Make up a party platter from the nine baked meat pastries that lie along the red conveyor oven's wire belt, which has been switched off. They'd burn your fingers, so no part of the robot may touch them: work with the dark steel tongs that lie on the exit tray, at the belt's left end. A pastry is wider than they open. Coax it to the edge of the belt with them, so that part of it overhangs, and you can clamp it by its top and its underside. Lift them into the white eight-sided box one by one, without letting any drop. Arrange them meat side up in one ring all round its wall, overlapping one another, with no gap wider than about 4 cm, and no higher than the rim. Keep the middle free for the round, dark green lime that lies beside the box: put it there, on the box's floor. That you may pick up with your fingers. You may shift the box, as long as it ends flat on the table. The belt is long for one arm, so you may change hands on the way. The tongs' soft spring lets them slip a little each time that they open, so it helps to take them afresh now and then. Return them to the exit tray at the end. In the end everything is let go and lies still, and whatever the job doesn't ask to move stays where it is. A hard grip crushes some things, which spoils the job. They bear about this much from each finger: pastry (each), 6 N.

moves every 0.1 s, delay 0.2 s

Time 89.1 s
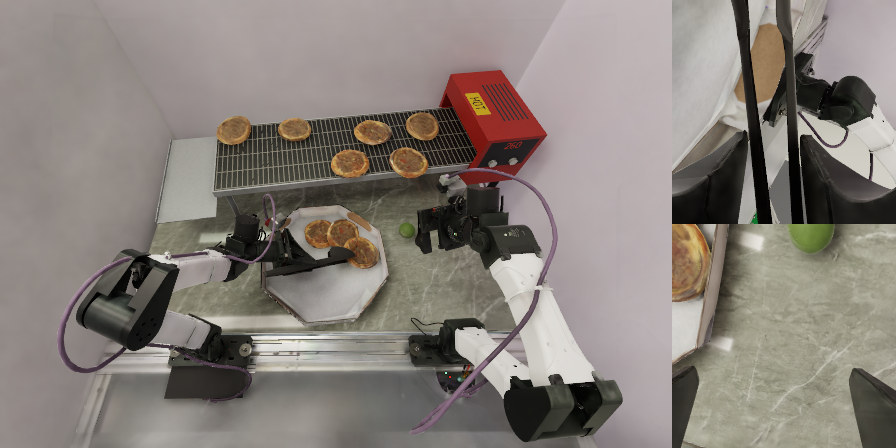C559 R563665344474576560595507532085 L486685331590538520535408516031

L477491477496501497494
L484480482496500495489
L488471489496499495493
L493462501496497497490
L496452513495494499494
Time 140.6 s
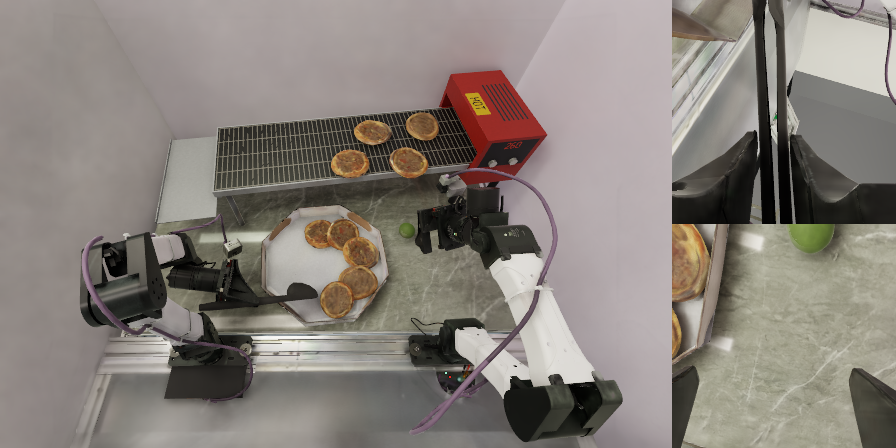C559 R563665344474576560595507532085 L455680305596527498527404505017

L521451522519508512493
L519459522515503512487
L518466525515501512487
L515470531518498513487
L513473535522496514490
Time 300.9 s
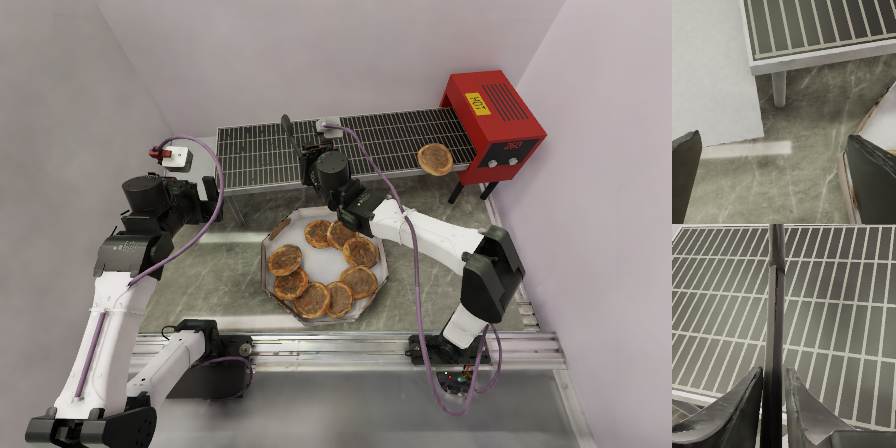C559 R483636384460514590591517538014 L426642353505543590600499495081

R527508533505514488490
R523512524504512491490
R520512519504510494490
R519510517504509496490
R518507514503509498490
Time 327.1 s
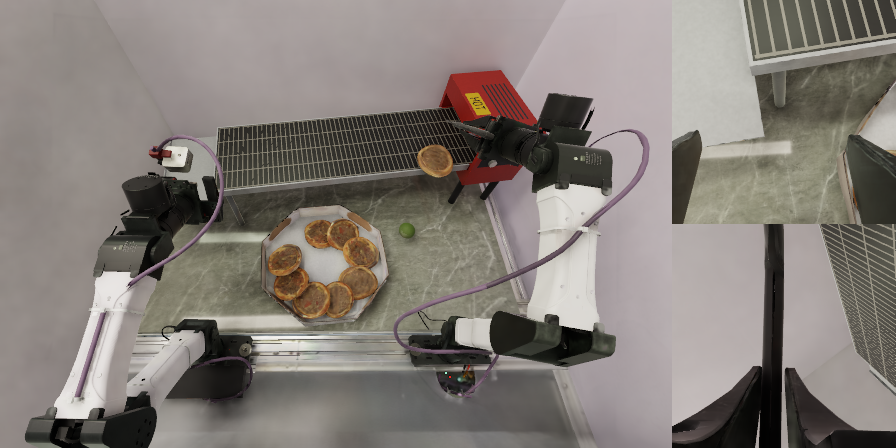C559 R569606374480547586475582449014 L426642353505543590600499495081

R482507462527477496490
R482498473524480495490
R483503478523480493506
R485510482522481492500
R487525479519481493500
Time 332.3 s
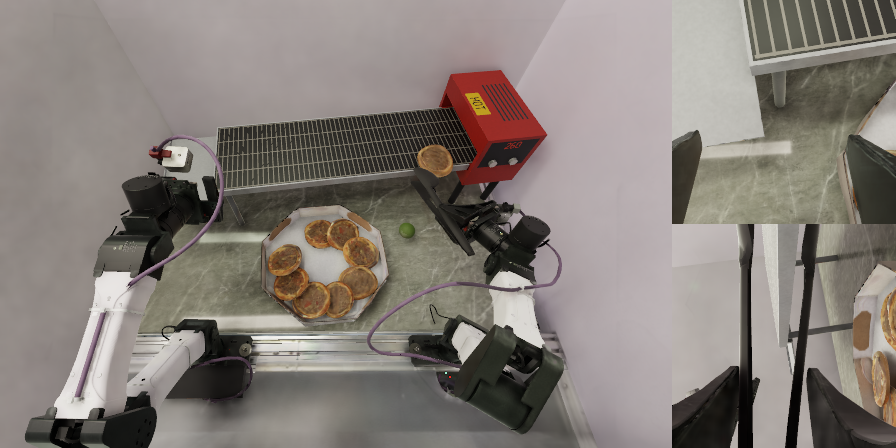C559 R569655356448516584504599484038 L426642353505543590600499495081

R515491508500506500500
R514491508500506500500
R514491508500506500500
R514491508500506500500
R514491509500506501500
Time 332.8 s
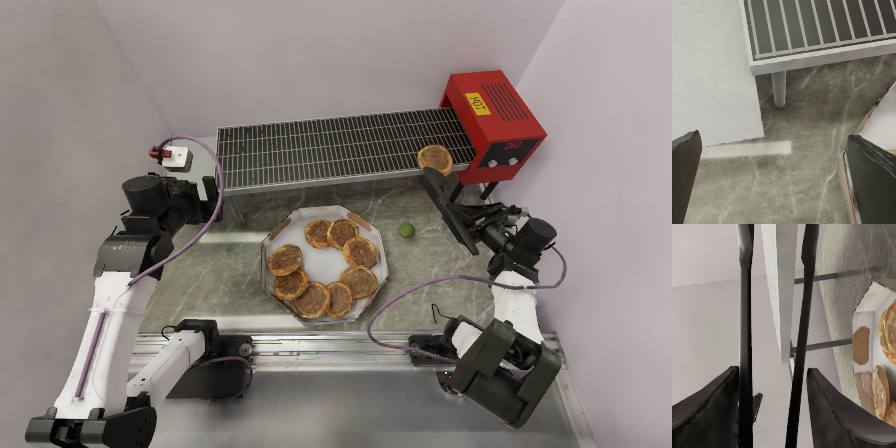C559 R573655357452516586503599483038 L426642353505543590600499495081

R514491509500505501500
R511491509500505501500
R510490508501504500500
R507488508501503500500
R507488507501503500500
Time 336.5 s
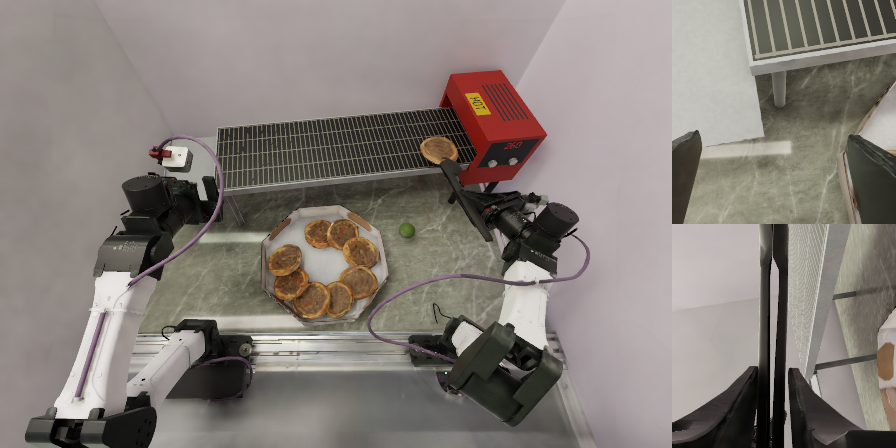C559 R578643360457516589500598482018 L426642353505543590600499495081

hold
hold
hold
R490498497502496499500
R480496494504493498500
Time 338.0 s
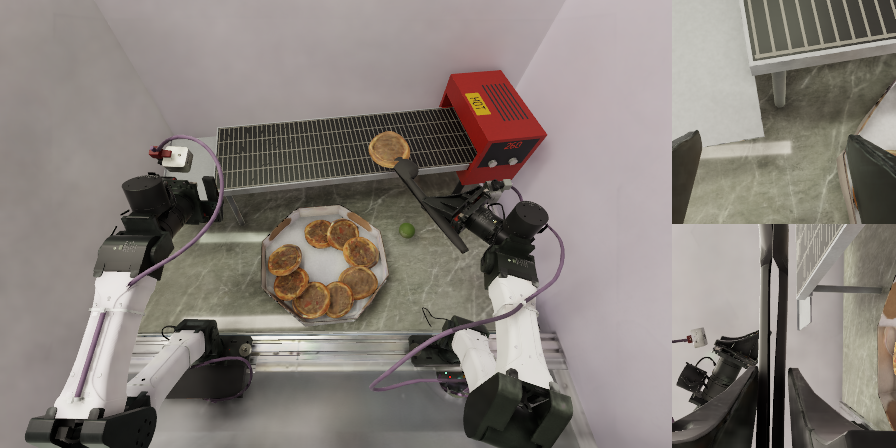C559 R547636348427506568513599505018 L426642353505543590600499495081

R462512481503486499500
R462515481502486499500
R463518482500487499500
R465521483499488499500
R466526485496489499500
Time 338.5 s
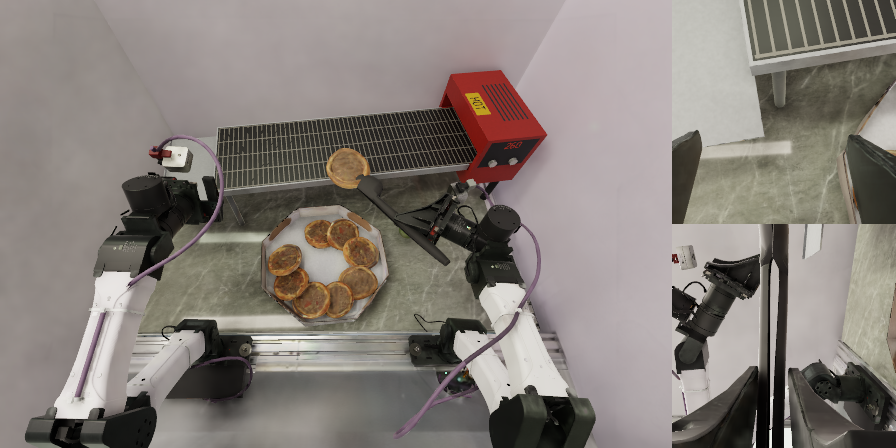C559 R532639338414505550512599511018 L426642353505543590600499495081

R466530487495489498500
R467535491492491497500
R468539493490492496500
R480530498493497497500
R481533502492499495500
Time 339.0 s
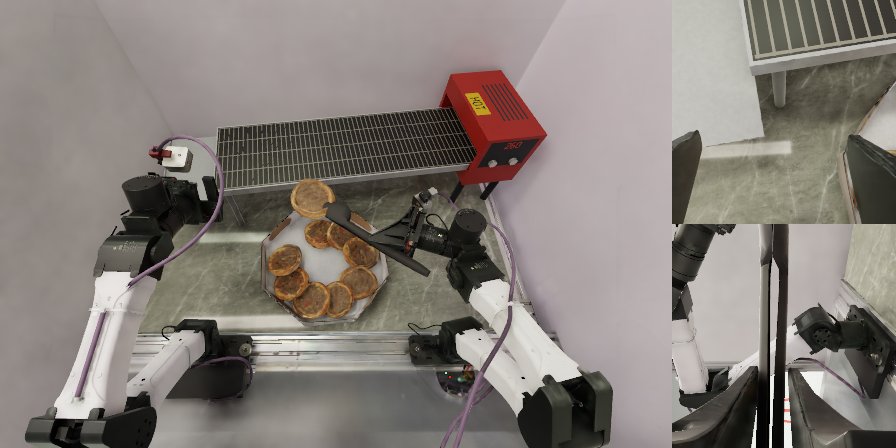C559 R518648330405511531513599505018 L426642353505543590600499495081

R481535505490500494500
R483530505492500495500
R484536508490501493500
R486536512490503492500
R488530511492503494500
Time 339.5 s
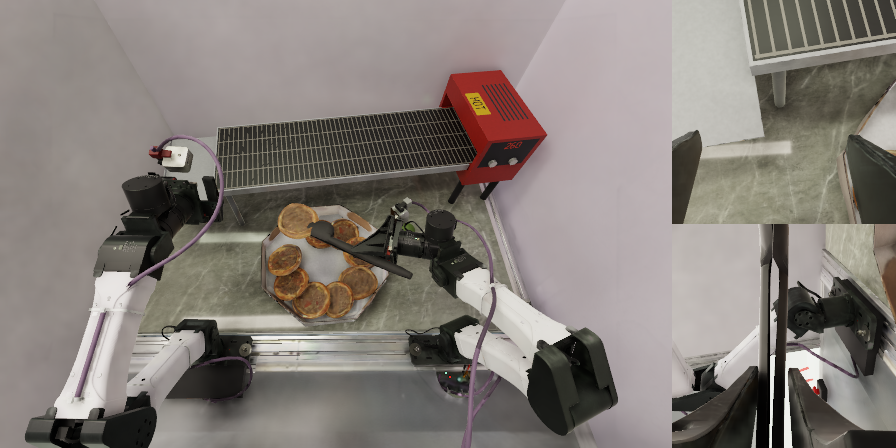C559 R512659329405521524520598492018 L426642353505543590600499495081

R487530512493503493500
R489522514496503494500
R488519513497503495500
R488516514499502495500
R489511512500502496500
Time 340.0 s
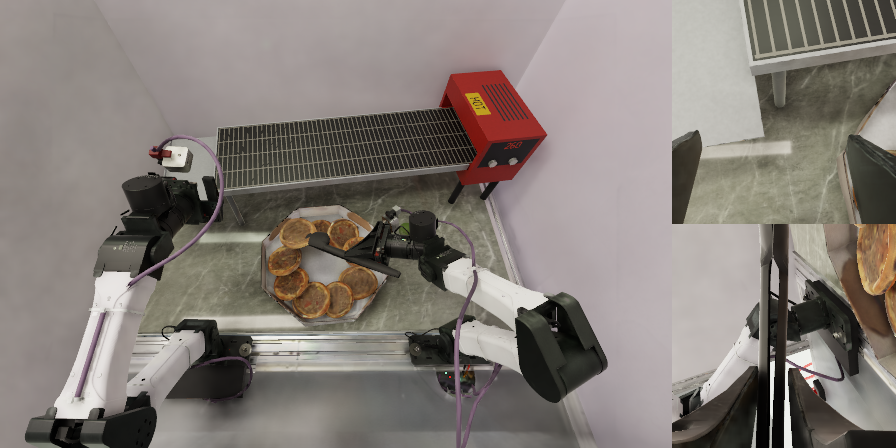C559 R508672332408534522529593478018 L426642353505543590600499495081

R489508512501502497500
R490507511502501497500
R491507509502501498500
R491506509502501498500
R491506508
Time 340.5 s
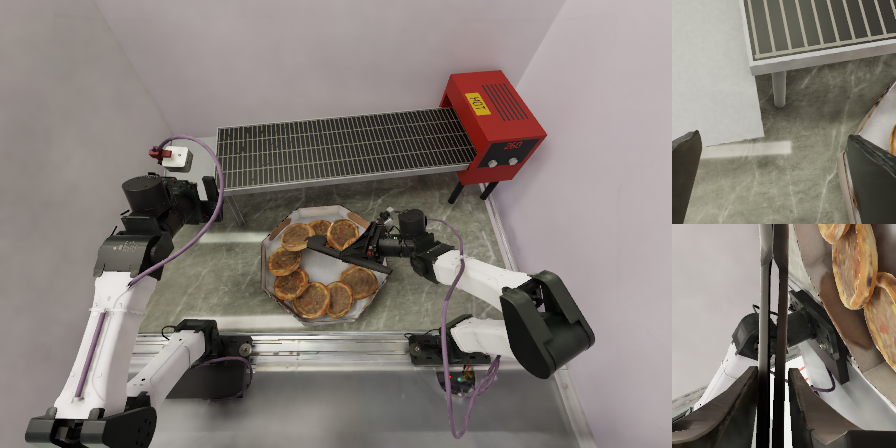C559 R506676334411539521534591475018 L426642353505543590600499495081

R491505508502501498500
R491504508
R492501507
R494500506
R495499505
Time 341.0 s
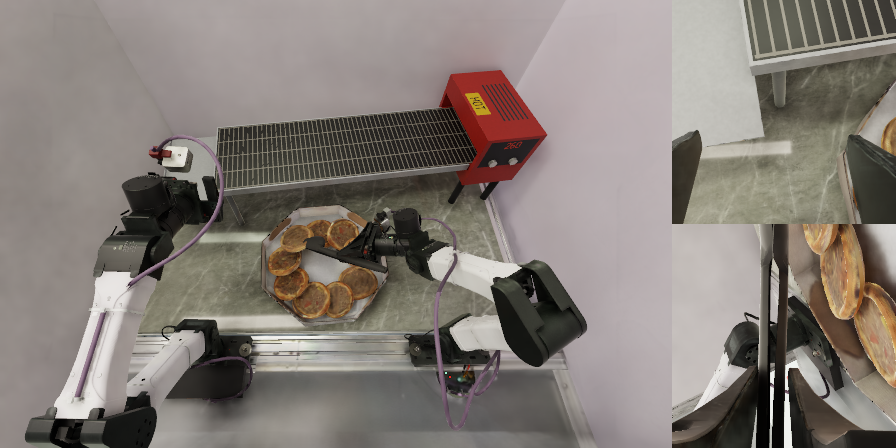C559 R504679336412542521536589473018 L426642353505543590600499495081

R495498505
R495498505
R495498505
R495498504
R497498503
R498498502
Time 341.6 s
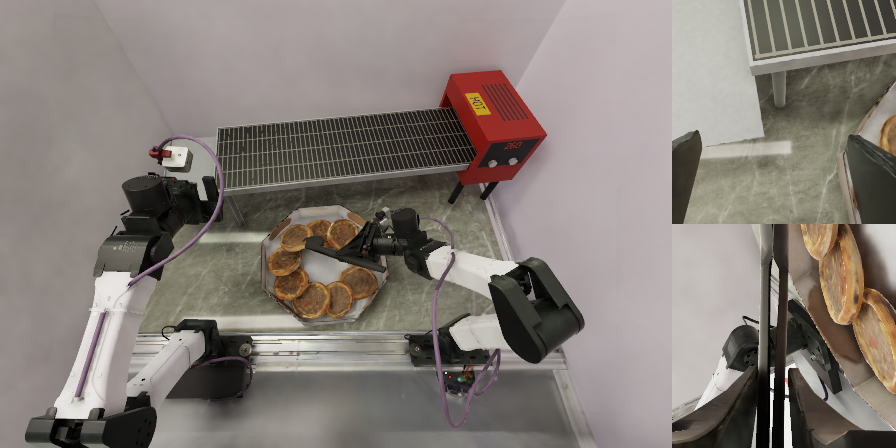C559 R503679336412542522536590474018 L426642353505543590600499495081

hold
hold
hold
hold
hold
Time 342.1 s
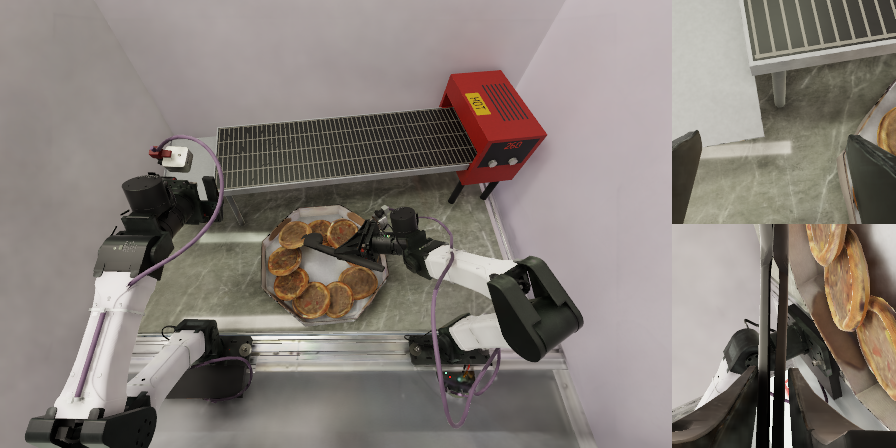C559 R503679337412541523536590476018 L426642353505543590600499495081

R499504500
R498508502
R496511503
R496511504
R497509502500500500514
R499507501500500500512
R501507499500500500509
R503509498
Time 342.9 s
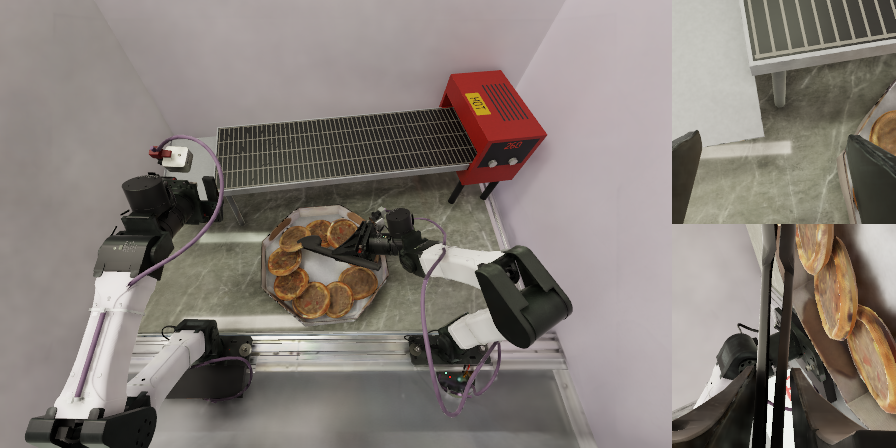C559 R501683338412542522536590476030 L426642353505543590600499495081

R507511495
R510514491
R515516488
R519518484497500499500
R522515483
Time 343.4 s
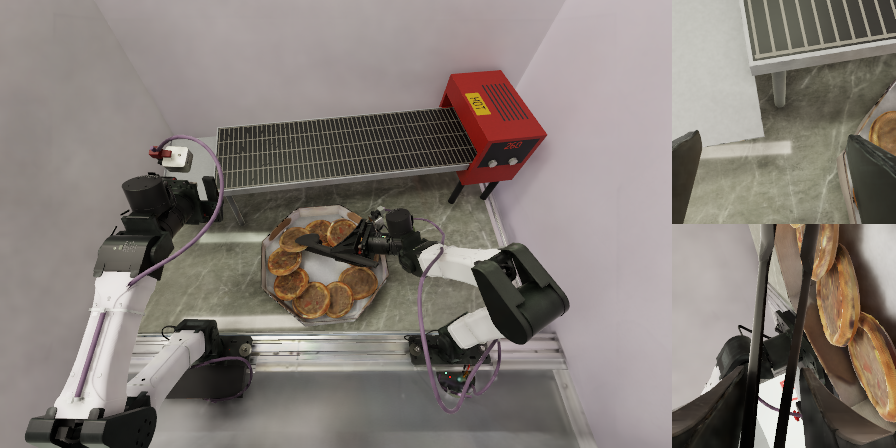C559 R502685338412541523536590477030 L426642353505543590600499495081

R524511482
R524504479
R525500478
R525495477500498502500
R525493475498497502500
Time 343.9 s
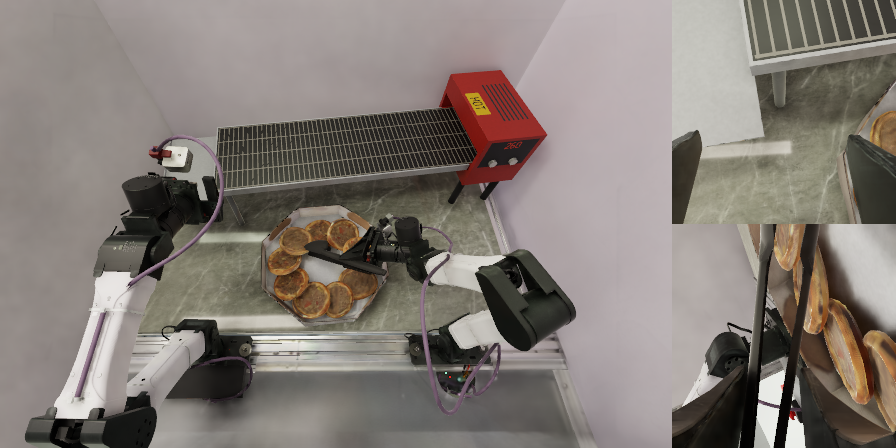C559 R508686335412540525535591477030 L426642353505543590600499495081

R519487477499497503489
R512481480501497504489
R498474487506497501486
R488468495511497497493
R480462505515499493490
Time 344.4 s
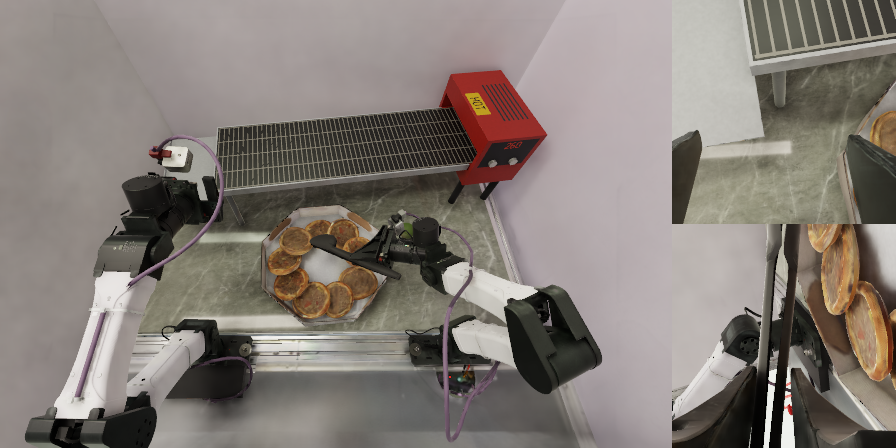C559 R513675333409531528529595488019 L426642353505543590600499495081

R476455513520502490494
R480457517521506488492
R484461518520509487492
R489465521520512485486
R492467524520514484490
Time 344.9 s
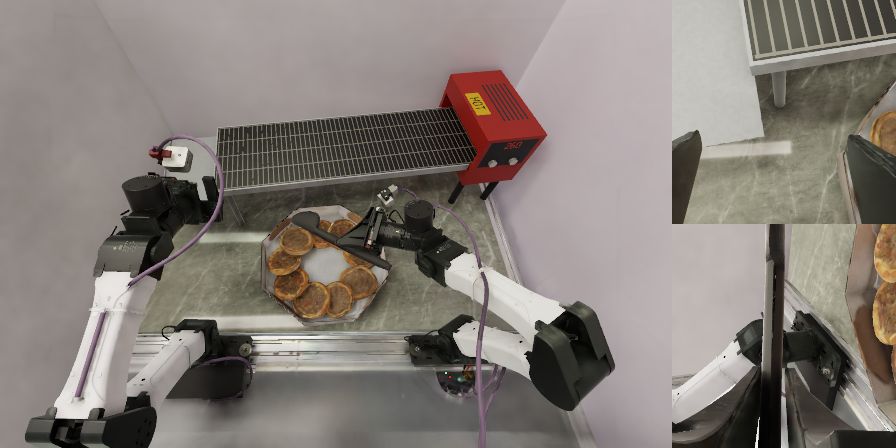C559 R501653336409527533533593515014 L426642353505543590600499495081

R495470528519515483490
R497476532518517482490
R500484537516518480490
R502488539516519479490
R504491543515520478490
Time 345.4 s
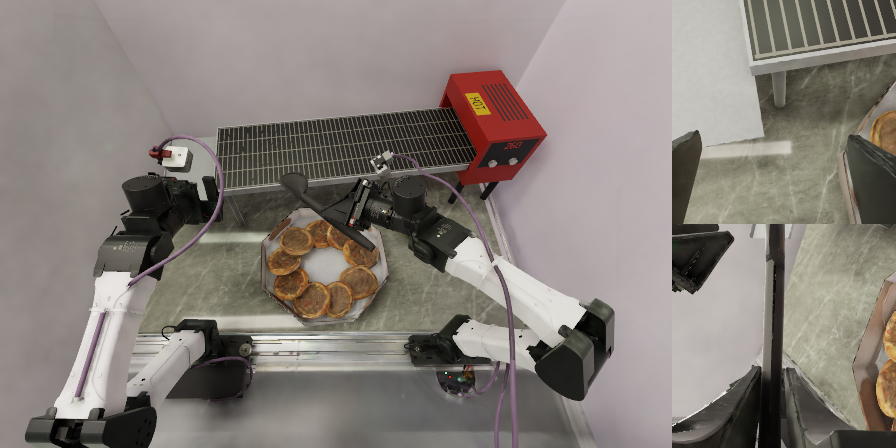C559 R494633344418524552546581535014 L426642353505543590600499495081

R506493545515520477490
R507497548514520476490
R509501550513520475490
R510506551512520475490
R510509551511519474490
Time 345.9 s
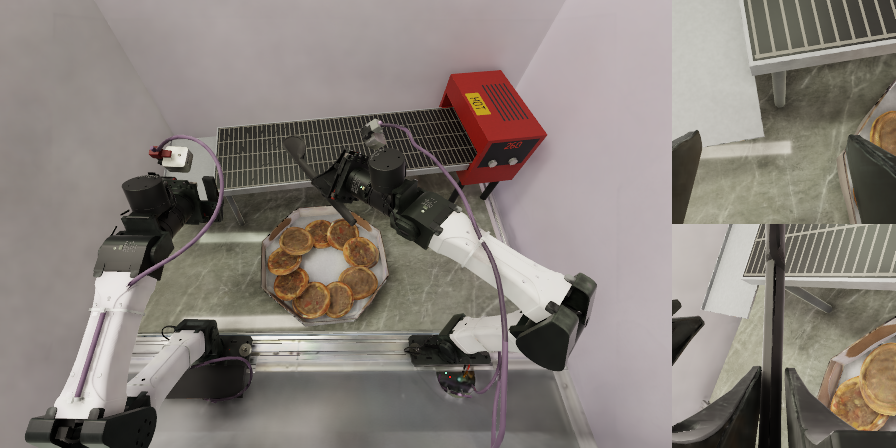C559 R491625360435526571568562539014 L426642353505543590600499495081

R512510536508515479490
R512512536507514479490
R513513537506514479490
R510510533505512482490
R510516536505513481490
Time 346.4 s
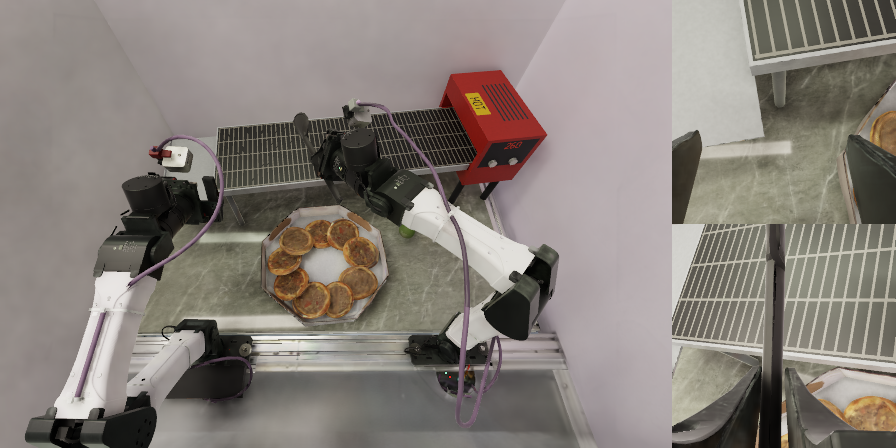C559 R490626376453529584585540533014 L426642353505543590600499495081

R513521538504513479490
R514517537504512480490
R514520540503512480490
R517523540503512479490
R519522541503513480490
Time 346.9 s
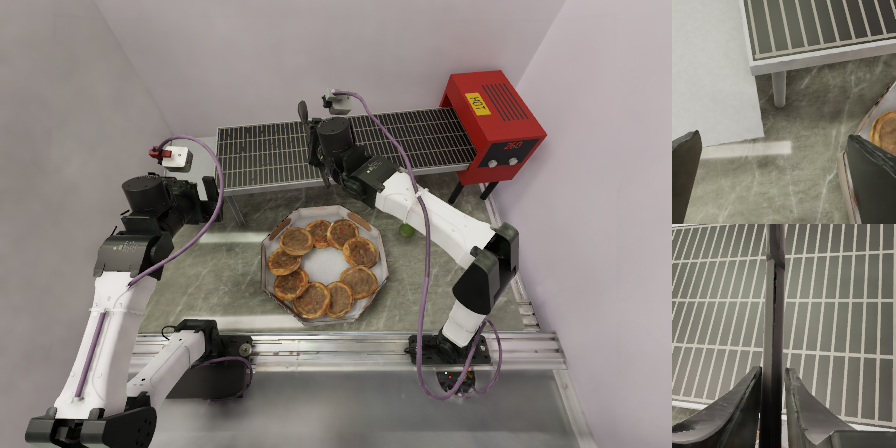C559 R487630389467530589594521528014 L426642353505543590600499495081

R520527534502512482490
R519528525501510486490
R518524517501508489490
R516517515502507493490
R516514513502507494490
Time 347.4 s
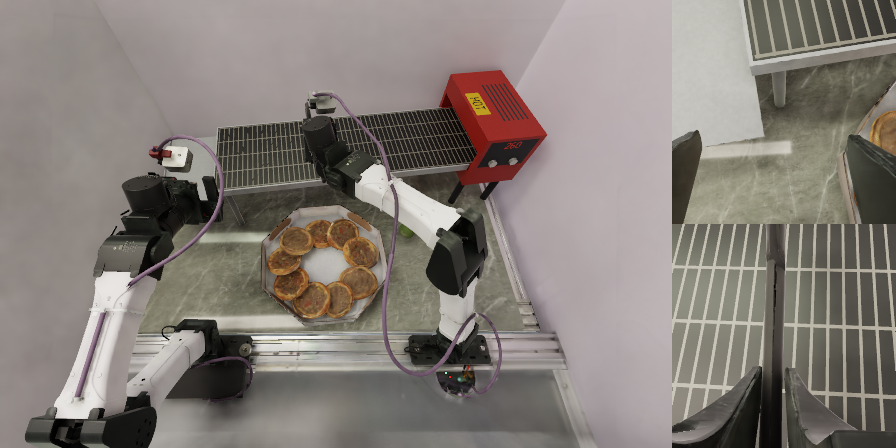C559 R488640399479533592598504521014 L426642353505543590600499495081

R516518511500506495490
R516521508499506495490
R516524506498505496490
R516526505498505496490
R515526505498505496490
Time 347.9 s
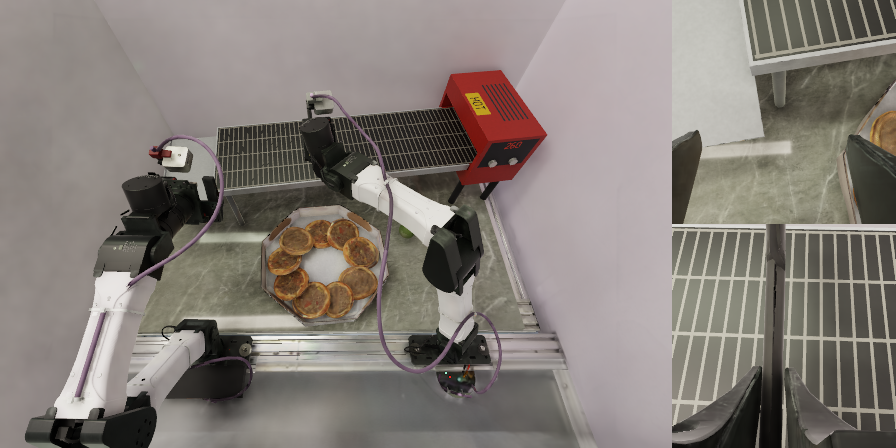C559 R488640401481530593598502520014 L426642353505543590600499495081

R515523505499505496490
R515518505499505497490
R515516505499505497490
R515514504499505496490
R515514504498505496490
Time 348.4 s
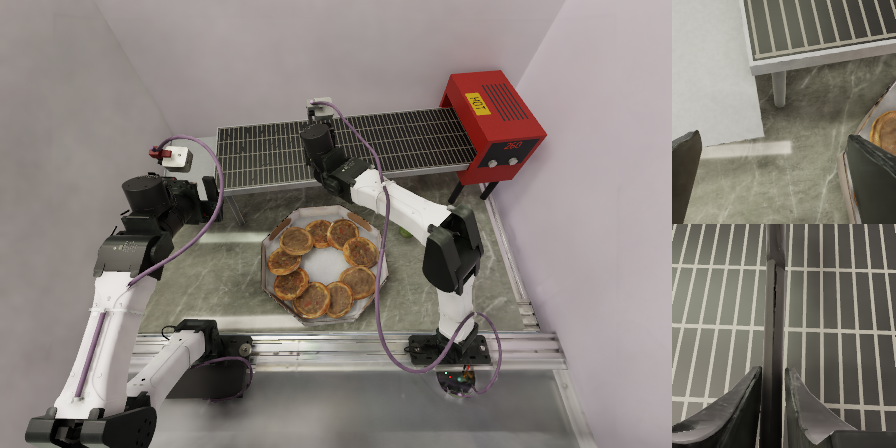C559 R488644402481530593598502519014 L426642353505543590600499495081

R516515504498505496490
R516516504498504496490
R514514503498504496490
R510508502499503497490
R504500501
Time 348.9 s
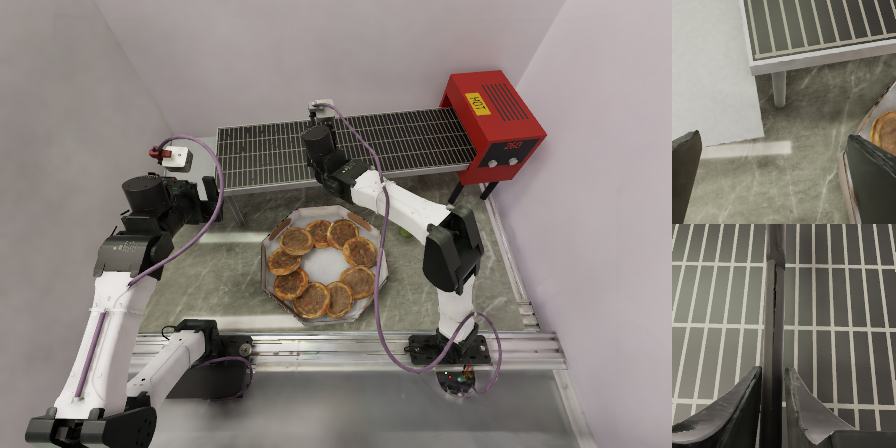C559 R491648402484532593599499517014 L426642353505543590600499495081

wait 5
R499499499
hold
hold
hold
hold
R499506499
R499514499
R500516499
R500513500
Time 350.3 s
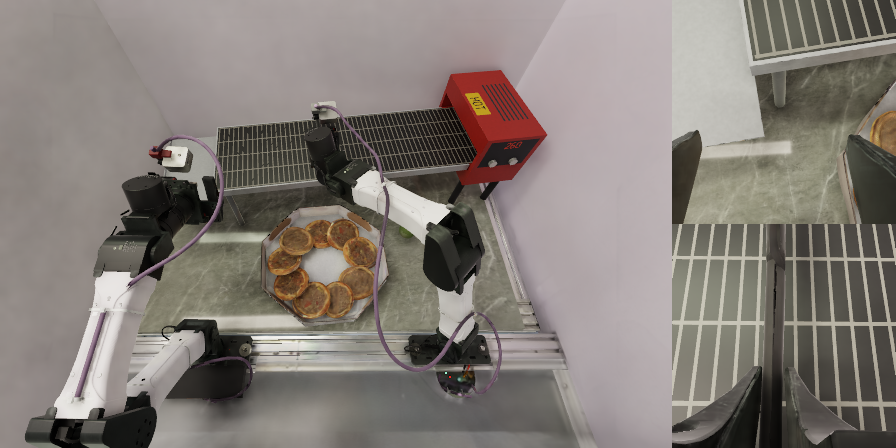C559 R492649403487532594599498515014 L426642353505543590600499495081

R499506501
R498503502501500503490
R498504501
R498506501
R498506500501499502540
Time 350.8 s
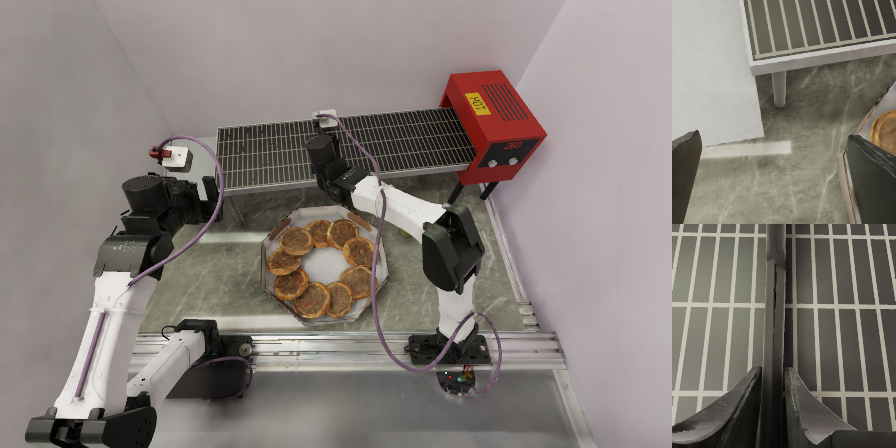C559 R493654403487533594599497515014 L426642353505543590600499495081

R498504500500500502540
R498502500500499501540
R498501500500499501530
R498501500500500501526
R498501500500499501516
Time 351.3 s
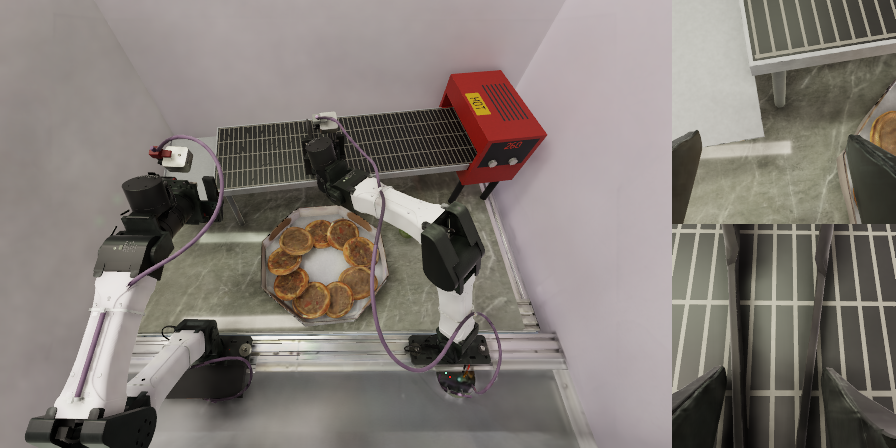C559 R493655403487532594599498515064 L426642353505543590600499495081

R498502500
R499503500
R499503499
R499491499
R499478499
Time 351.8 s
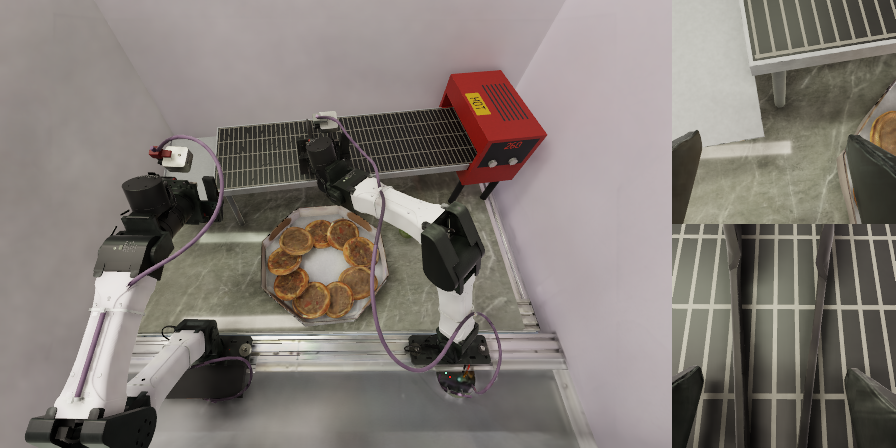C559 R492654403486531594599499515080 L426642353505543590600499495081

R499463499
R500449500
R514452498497496500500 L509499508499499501500
R528465494493492498500 L517498516499499502500
R536479492491490497500 L520496520499498502500
R545479489492489498500 L522492527501495503500
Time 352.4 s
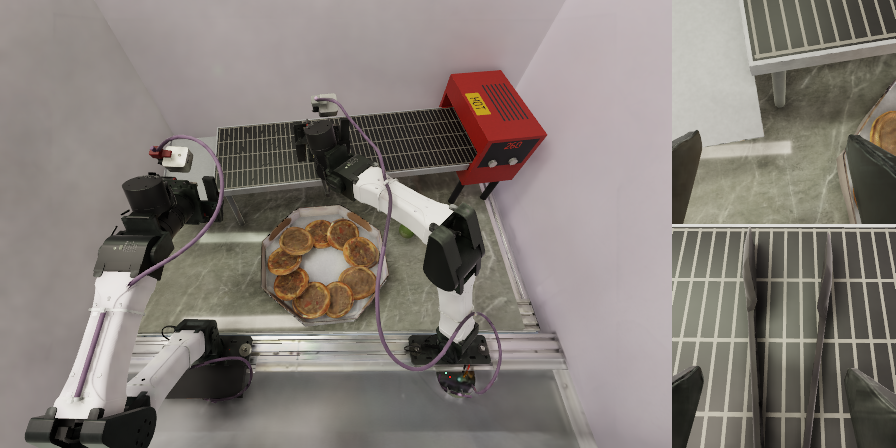C559 R493642404483532593598500518080 L427642354505544590600500494081

R544478484493486499500 L522486530504492503500
R544484479492484499500 L527481532506491503500
R529490483494487499500 L516478525507492501500
R528495481494487499500 L516479525508490500500
R527499479493486499500 L518480524508490500500
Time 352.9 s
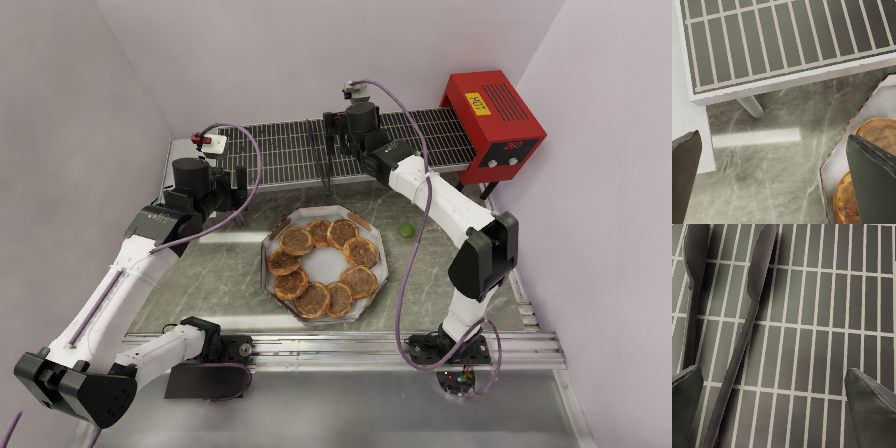C559 R511636403474539588596503527080 L440644364504548588600505493081

R535501475492485499500 L528479529508490501500
R530494480495489499500 L523482523507492500500
R530491478497489500500 L521484522507491500500
R527493475498488501500 L522483521508490500500
R533498472496487501500 L531480525509490499500
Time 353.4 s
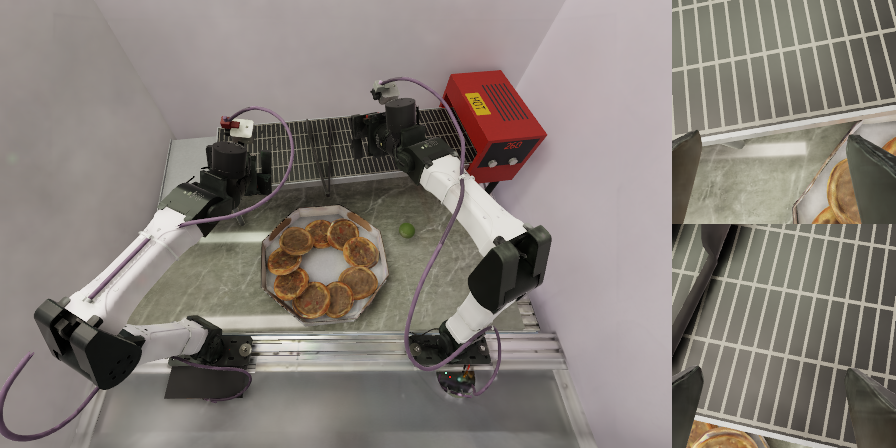C559 R524636399466545583593505536080 L449642372497545589600509499081

R528497478497491501500 L526483520508492499500
R528494479498492501500 L523487519508492498500
R526497476499491501500 L523485519508491498500
R532501472498491501500 L532482523509491498500
R528499478499493500500 L527485518507493498500
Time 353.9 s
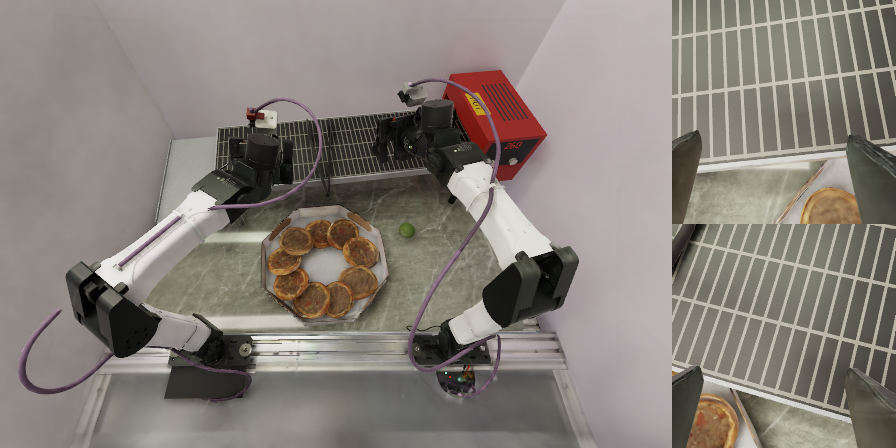C559 R535637393458546578590508544080 L460640380491540591599511505081

R527496479500495500500 L525491517506493497500
R525498478501495500500 L524491517506493497500
R532502475500495500500 L533489522507493496500
R527500480500497499500 L527492516506495497500
R527498481501498499500 L527496516505496496500
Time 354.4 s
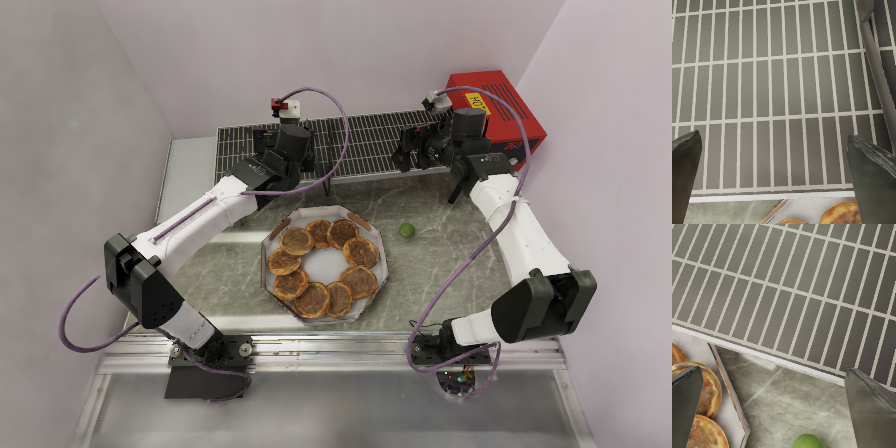C559 R550638387457546577589510544080 L473638388488535593599509510081

R526501480501499498500 L526497517505496496500
R534505477500500498500 L534493522506496494500
R528502482 L528496516505497495500
R524501484501501497500 L522503514503498496500
R518502485501501497500 L515505512503498497500
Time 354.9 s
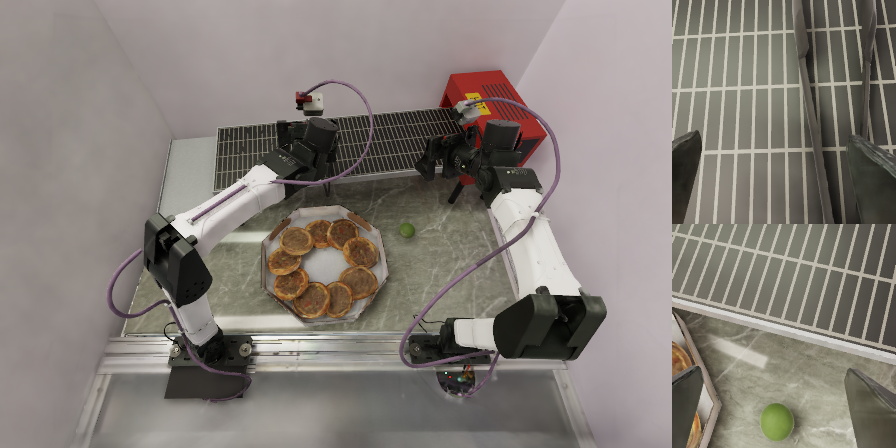C559 R564638383462545581592507539080 L486640396488532594599505511081

R520505484500502497500 L514502515504497496500
R521502486500503497500 L514502514503498496500
R517501488501502498500 L512502512503498496500
R512502489500501498500 L508501509503498497500
R509503489 L504500507503498497500
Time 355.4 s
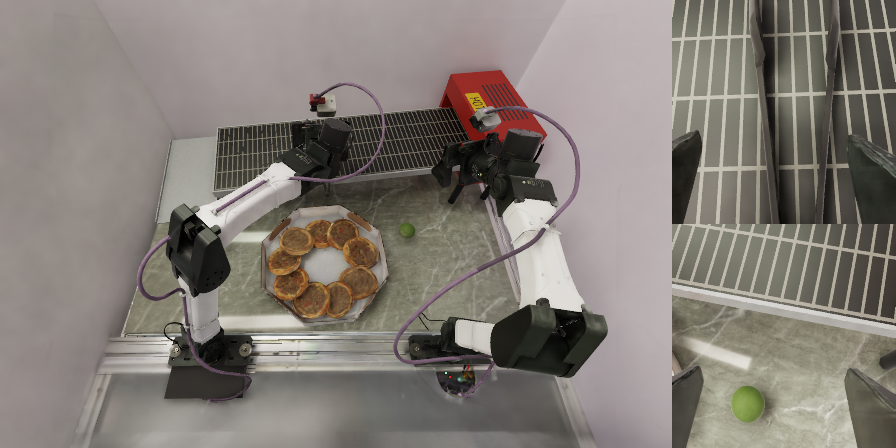C559 R573639380468545583594503534080 L491645401488532594599504511081

R508500491500500499500 L502500507503498497500
R507500491 L501502507502498498500
R506501491500500499500 L501505506
R506501491 L501509506
R503501492499499499500 L501508504
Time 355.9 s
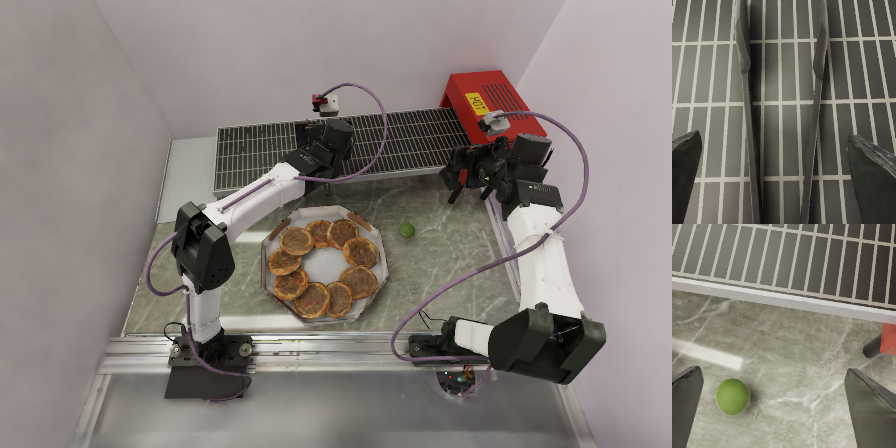C559 R577640378471545585595502531080 L493645402489531595599502511081

R502499493 L500506503
R499499494 L499505502
R498500494 L499506502
R498499494 L499507501
R498499494 L499507501
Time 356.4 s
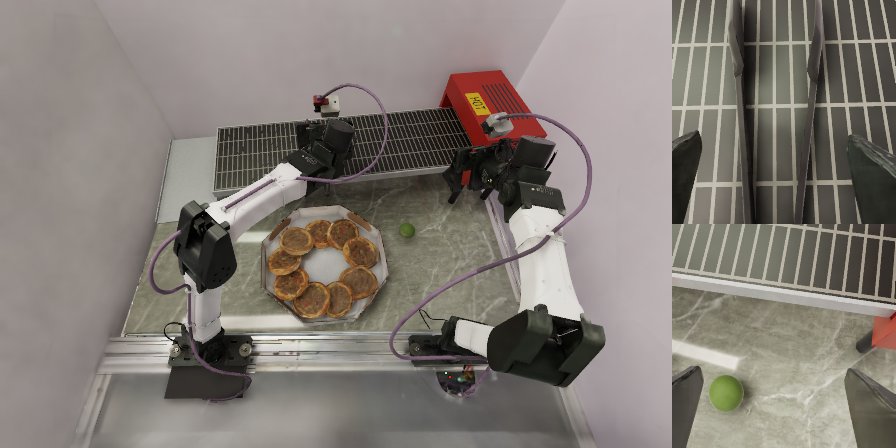C559 R578640378472545585595501531080 L493646403489530595599501511081

R498499495 L498506501
R499498496 L498504500
R499498498 L498503500
R500498500 L498501500
R500498501 L498500500
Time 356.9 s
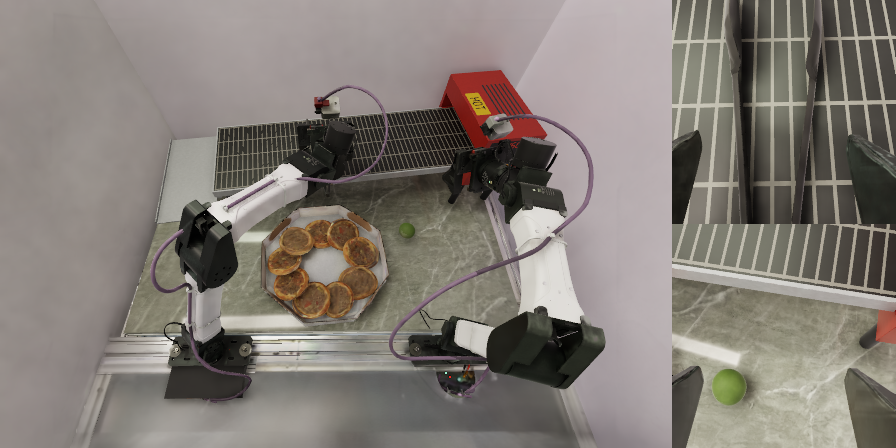C559 R578640376471546584595502532080 L493647403489530595599501511081

R500498501 L498500500
R500498501
R500498501
R500498501
R500498501
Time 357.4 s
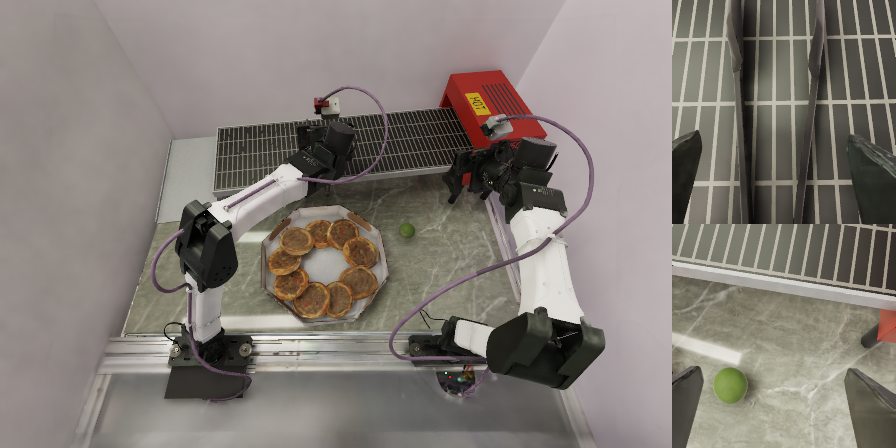C559 R578640376471546584595502532080 L493647403488530595599501512081

R500498501
R500498501
R500498501
R500498501
R501498501
R501498501
R501498501
R500498501
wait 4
L501502501
L502505501
L502508502
L502507502
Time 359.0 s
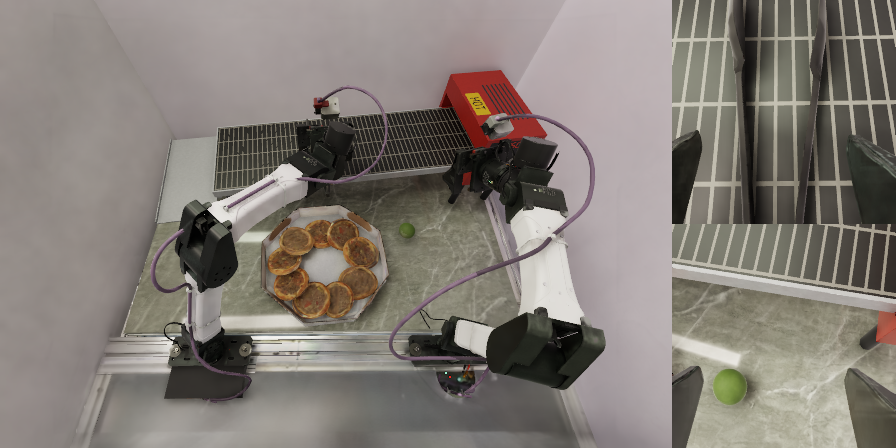C559 R578640376471546584595501532080 L493648403488530595599501512081

L503508502
L503509502
L502510502
L502509501
L502509501
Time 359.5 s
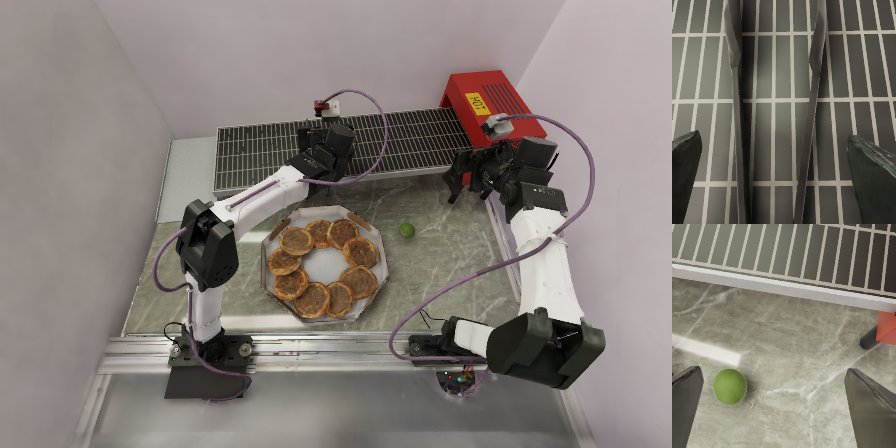C559 R578640376471546584595501532080 L493650404488530595599501512081

L502508501
L502509501
L502507501
L502507502
L502508502
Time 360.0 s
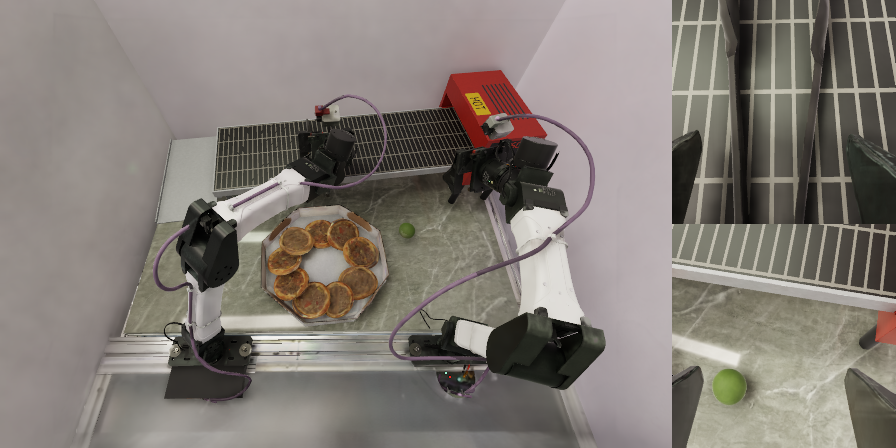C559 R578640376471546584595501532080 L493653404488531594599502512081

L502510501
L502509501
L502509501
L502508502
L502510501
